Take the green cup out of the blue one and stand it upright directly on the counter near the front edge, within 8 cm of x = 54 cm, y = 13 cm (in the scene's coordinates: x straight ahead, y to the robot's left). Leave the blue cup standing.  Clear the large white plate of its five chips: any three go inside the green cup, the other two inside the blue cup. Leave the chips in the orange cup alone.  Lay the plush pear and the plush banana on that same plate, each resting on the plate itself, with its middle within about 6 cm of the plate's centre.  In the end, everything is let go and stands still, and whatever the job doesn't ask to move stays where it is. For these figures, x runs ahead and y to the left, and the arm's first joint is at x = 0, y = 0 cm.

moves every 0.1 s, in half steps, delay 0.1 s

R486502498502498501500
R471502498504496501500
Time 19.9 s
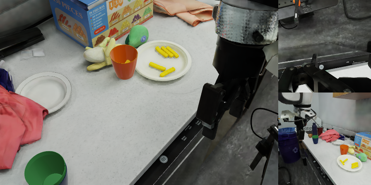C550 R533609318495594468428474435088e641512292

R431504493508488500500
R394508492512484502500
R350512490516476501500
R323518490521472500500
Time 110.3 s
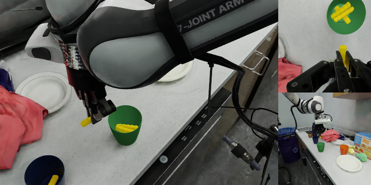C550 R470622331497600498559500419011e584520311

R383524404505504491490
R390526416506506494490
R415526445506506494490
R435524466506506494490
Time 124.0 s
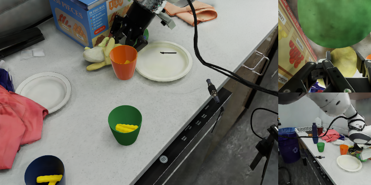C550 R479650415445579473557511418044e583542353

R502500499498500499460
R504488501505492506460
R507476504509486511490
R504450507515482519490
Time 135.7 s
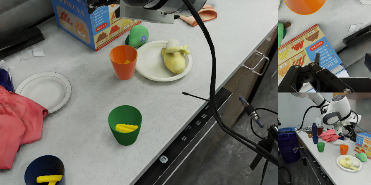C550 R473612413444577531419457461079e584521318

R526556496468516474500e499508529
R537556501471520472500e499508529
R546554506476524470500e499508529
R555552511478526468500e500508527
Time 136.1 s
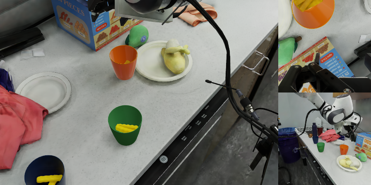C550 R477618411458587524411464473079e585522322

R564550516483528468500e500508527
R569546521485530468500e500508527
R573542527488532469500e503508526
R574536531492534470500e501508525
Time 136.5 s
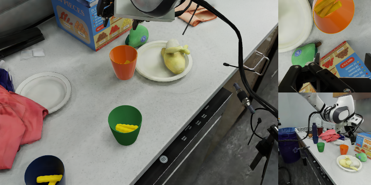C550 R486623414474593524404477486079e586522325

R575532534496534472500e501508523
R574528533498532472500e500508521
R570524532499530475500e500508521
R565520533501528477500e500508519
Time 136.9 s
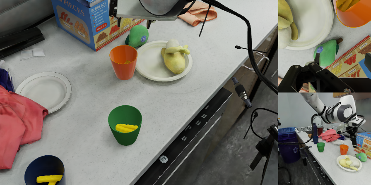C550 R496626419489595529401489499079e587522327

R562516531502528480500e499508518
R556514528501526482500e499508516
R549514523501522484500e498506514
R541514517500518487500e496506513
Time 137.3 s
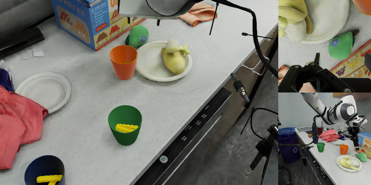C550 R503626423499594533400496509079e588522328

R532514512499514489500e496506511
R525514508497512491500e495506509
R520514504496510493500
R518514501496508493500
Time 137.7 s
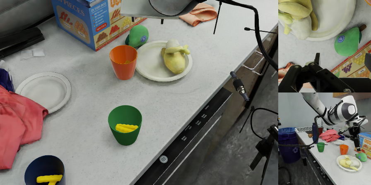C550 R505626425501594534401497511079e588522329

R516514501496508493500
R516514501495508494500
R512512502495506494500
R508508502
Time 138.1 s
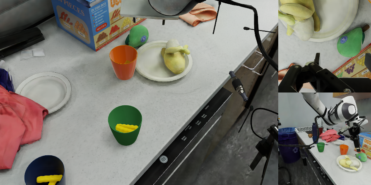C550 R506627425504594533401500514079e588523329

R504504501
hold
hold
hold
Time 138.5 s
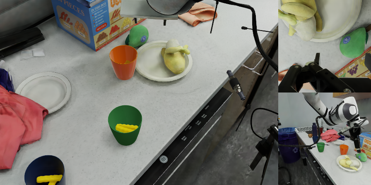C550 R507628425506594532401501515079e587524330

hold
R490506505
R482512511
R461528526
R445544537
R450542535
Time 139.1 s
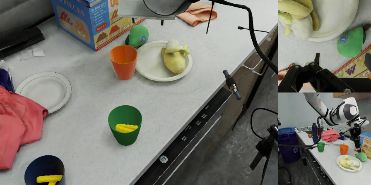C550 R504630427506594533401501515079e584526332

R460554536
R471560533
R480544525
R485544523
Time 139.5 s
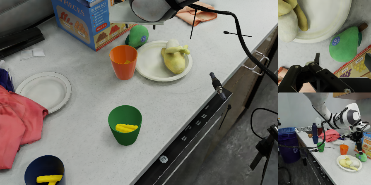C550 R500638432507594532401503515079e579532336

R486540519
R486534517500500506500
R487532515500498506500
R485530514500498506500
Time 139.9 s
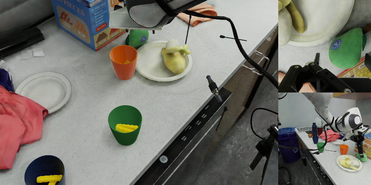C550 R500643434509594532401504516079e577535339

R486526512502498507500
R486522512501498509500
R486520510502498507500
R488520511500498506500
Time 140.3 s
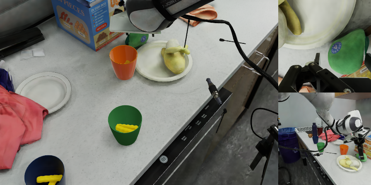C550 R500647435508595532401503516079e575537340

R488520511500498506500
R488518511500498506500
R487514509502498507500
R488508507502498507500
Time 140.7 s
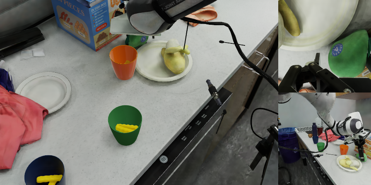C550 R500649436508595531401503516079e575538341

R486504504502498507500
R489502503500498506500
R489500503500498506500
R491502501
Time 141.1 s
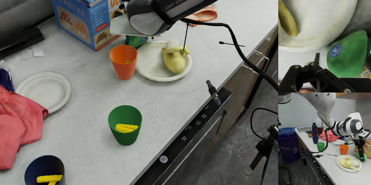C550 R499649436507595532401502516079e575539341

R495502503
hold
hold
hold
